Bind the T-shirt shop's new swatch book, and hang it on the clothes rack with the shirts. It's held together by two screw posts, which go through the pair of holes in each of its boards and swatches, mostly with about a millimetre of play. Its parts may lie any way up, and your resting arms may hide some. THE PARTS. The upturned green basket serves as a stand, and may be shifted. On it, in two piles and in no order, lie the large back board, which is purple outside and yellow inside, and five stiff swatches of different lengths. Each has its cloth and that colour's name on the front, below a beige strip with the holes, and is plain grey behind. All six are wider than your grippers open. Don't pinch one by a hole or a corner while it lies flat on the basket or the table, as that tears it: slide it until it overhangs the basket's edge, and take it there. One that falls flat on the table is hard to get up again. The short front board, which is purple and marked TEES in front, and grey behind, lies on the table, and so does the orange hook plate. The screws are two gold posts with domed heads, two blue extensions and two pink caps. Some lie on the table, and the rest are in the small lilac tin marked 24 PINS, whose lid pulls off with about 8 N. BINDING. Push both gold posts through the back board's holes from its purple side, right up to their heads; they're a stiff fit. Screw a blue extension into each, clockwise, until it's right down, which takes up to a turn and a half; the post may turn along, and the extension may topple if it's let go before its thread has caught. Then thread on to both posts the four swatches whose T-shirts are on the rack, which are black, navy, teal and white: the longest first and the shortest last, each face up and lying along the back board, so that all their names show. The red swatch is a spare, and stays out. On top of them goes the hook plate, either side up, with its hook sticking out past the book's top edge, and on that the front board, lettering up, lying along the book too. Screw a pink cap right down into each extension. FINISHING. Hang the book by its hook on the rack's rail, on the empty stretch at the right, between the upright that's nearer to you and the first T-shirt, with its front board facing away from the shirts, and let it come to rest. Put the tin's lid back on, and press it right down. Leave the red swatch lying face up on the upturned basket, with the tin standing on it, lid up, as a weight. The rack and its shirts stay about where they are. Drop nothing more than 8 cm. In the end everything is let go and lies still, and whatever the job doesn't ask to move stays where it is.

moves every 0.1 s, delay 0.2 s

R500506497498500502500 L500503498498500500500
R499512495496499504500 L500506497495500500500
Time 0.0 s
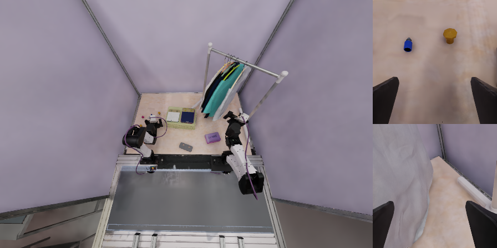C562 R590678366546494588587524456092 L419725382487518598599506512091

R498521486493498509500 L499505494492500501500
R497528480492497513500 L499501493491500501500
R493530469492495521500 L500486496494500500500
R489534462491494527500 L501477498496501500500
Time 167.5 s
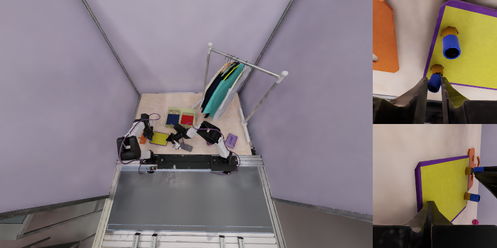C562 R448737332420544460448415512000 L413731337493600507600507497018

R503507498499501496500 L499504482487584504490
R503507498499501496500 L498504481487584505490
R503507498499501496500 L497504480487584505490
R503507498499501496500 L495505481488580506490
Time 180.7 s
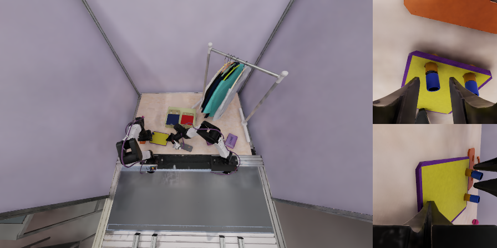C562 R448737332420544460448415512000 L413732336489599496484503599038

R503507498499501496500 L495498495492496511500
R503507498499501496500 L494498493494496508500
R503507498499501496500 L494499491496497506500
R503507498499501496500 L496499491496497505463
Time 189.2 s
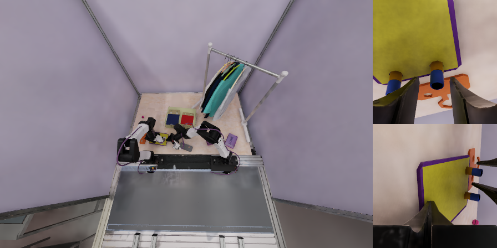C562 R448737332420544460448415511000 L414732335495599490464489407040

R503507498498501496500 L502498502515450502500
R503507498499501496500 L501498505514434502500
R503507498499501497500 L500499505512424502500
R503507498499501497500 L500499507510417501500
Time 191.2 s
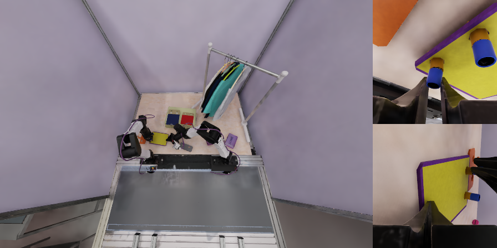C562 R448737332420544460448415511000 L414733332496600494581507558016

R503507498499501497500 L496495512506498502485
R503507498498501496500 L495496512505513502490
R503507499498501496500 L494497510503527502490
R503507498498501496500 L495498509501547502490
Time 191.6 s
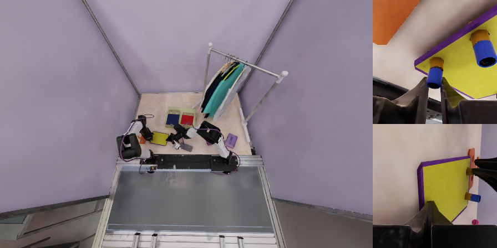C562 R448737332420544460448415511000 L414732333496600496579506561016

R503507498498501496500 L496500507498561502490
R503507498498501496500 L498500506497573503490
R503507498498501496500 L499502506495579502490
R503507498498501496500 L501503504494583501490
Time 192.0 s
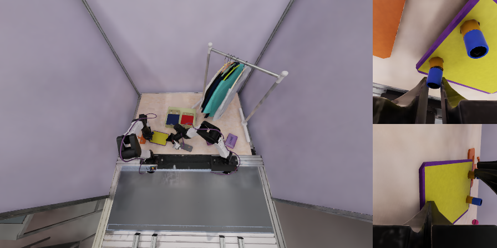C562 R448737332420544460448415511000 L413731334495600499596505529016

R503507498498501496500 L502503503493584500490
R503507498498501496500 L505504501493586500490
R503507498498501496500 L507505498492586499490
R503507498498501496500 L508506494491587499490
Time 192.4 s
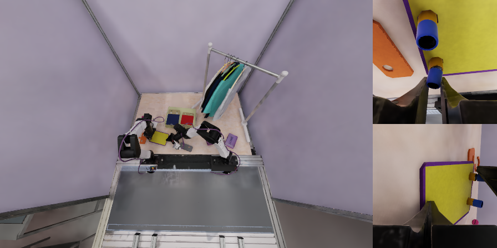C562 R448737332420544460448415511000 L412731336491600500590508457016

R503507498498501496500 L509507491489586498490
R503507498498501496500 L510509489488582498490
R503507498498501496500 L511510487488578498490
R503507498499501496500 L511511486488565498490
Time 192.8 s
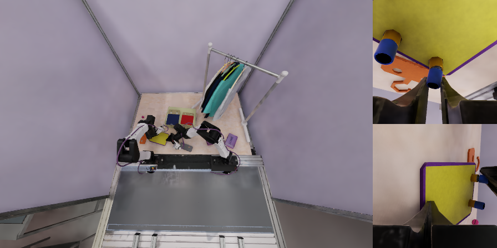C562 R448737332420544460448415511000 L411730338489599505535508407016

R503507498499501496500 L511511486489554498490
R503507498499501496500 L510512485489537498521
R503508498499501496500 L510512484490525497521
R503508498499501496500 L509512484490516497519
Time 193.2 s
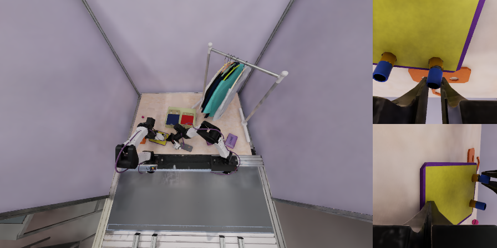C562 R448737332420544459448415511000 L412729339490599508480506402016

R502507498499501497500 L508513482490511497500
R502507498499501497500 L507513481490508498500
R502507498499501497500 L506513481490506498500
R502507498499501497500 L505511482491504499500
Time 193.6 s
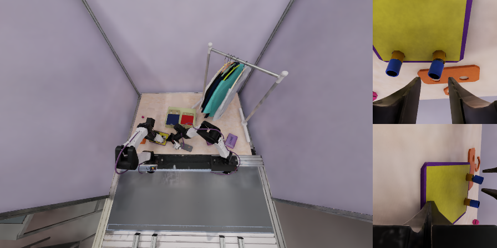C562 R448737332420544460448415512000 L413729340492599508467505406036

R502507498499501497500 L503508487493503499500
R502507498499501497500 L502505492496501500500
R502507498499501497500 L500503495
R502507498499501497500 L500502496
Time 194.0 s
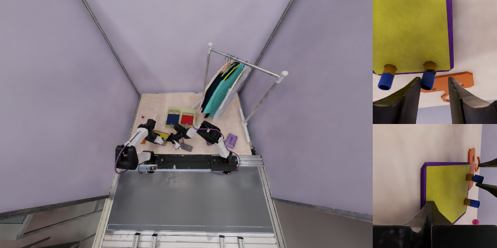C562 R448737332420544460448415512000 L414731336494600503463500407036

R503507498499501497500 L499502496
R502507498499501497500 L499501497
R503507498499501497500 L499501497
R502507498499501497500 L499501497
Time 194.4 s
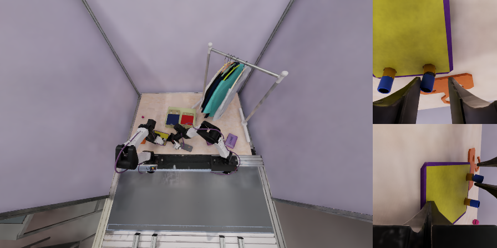C562 R448737332420544460448415512000 L414732336494600502462499407036

R502507498499501497500 L499500497
R502507498499501497500 L499500498
R502507498499501497500 L499500498
R502507498499501497500
R502507498499501497500
R502507498499501497500
R502507498499501497500
R502507498499501497500 L500500501499500500508
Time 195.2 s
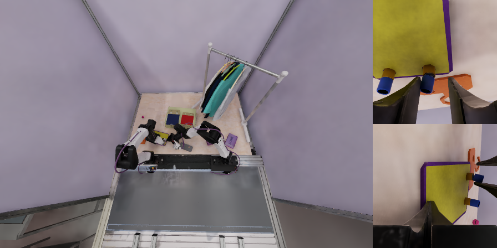C562 R448737332420544460448415512000 L414732335494600501463499407036

R502507498499501497500 L500500504500500500508
R502507498499501497500 L500499508501500500512
R502507498499501497500 L501498513503501499507
R502507498499501497500 L501497515505489499505
R502507498499501497500 L501495518507478499500
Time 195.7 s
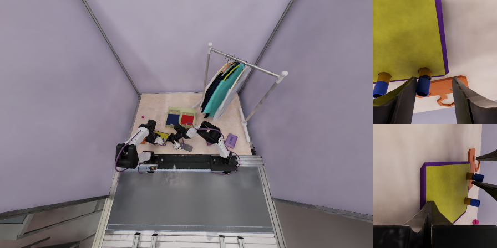C562 R448737332420544460448415512000 L414733334493600497464495407047

R502507498499501497500 L502494520509460499500
R502507498499501497500 L502492521511446499500
R502507498499501497500 L502492523513434500500
R503507498499501497500 L502492523513426501500
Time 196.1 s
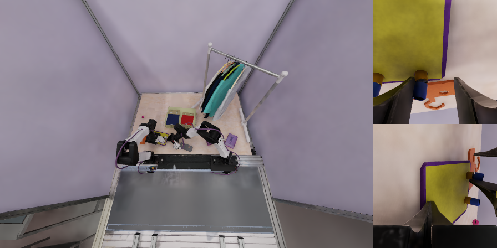C562 R448737332420544460448415512000 L414734333493600494484493401050

R502507498499501497500 L501492524514422501500
R502507498499501497500 L500492524514419501500
R502507498499501497500 L498492524515418501500
R503507498499501497500 L498493526515418502500
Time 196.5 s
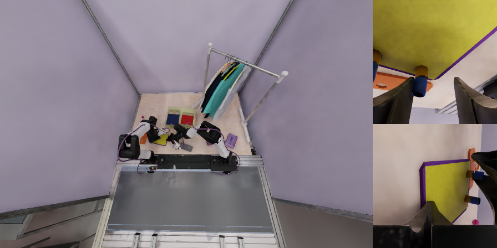C562 R448737332420544459448415512000 L414734333493599492548496413050

R502507498499501497500 L498493528516418502500
R503507498499501497500 L498494529516419503500
R503507498499501497500 L497494529516419503500
R502507498499501497500 L496494530516419503500
